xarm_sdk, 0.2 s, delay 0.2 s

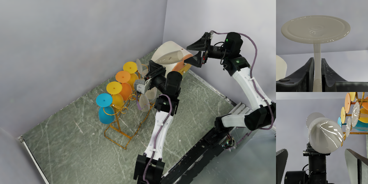R 307 -256 457, 81 58 -3, 0 -4 -100, 80. L 378 -82 453, 100 -2 0, 0 -8 100, 9. Camera -65 369 1153, 43 -37 -82, -65 -76 0
right.set_servo_cartesian([306.8, -255.6, 457.3, -91.5, -1.7, -54.2])
right.set_gripper_position(786)
left.set_servo_cartesian([378.2, -81.8, 453.4, 90.1, -4.7, 88.8])
left.set_gripper_position(87)

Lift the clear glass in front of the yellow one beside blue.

right.set_servo_cartesian([308.3, -257.4, 458.2, -90.5, 1.0, -53.6])
right.set_gripper_position(778)
left.set_servo_cartesian([381.7, -82.7, 456.2, 90.9, -1.2, 88.8])
left.set_gripper_position(0)
